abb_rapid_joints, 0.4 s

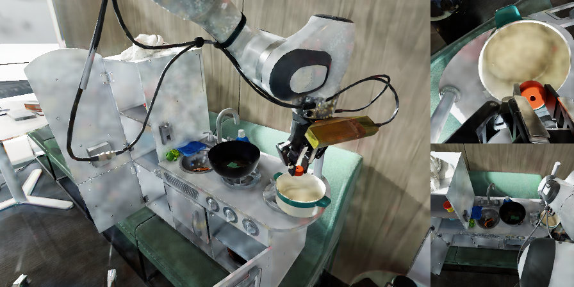R joints -47 16 -13 -110 16 132 -86, 349 -543 562, 19 -3 -98, -25 96 -8, 32. Camera -162 -318 880, 90 -2 -43, -3 -100 0
MoveAbsJ [-47.2,16.3,-13.1,-109.9,16.1,132.3,-85.5], vmax, fine, tool0;
g_MoveTo 32.5;

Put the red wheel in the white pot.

MoveAbsJ [-48.0,18.8,-12.3,-111.3,19.5,137.2,-89.4], vmax, fine, tool0;
g_MoveTo 0.3;
